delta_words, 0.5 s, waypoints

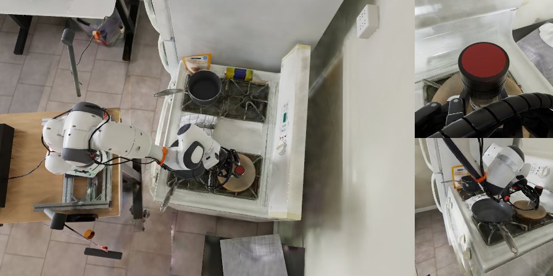R 135 1343 222, 67 63 -40, -52 1 -86, 41. Camera 1457, 0 96 27, 100 0 0

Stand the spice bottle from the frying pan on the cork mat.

R right 1 down 13 away 9 ccw 3 close 39
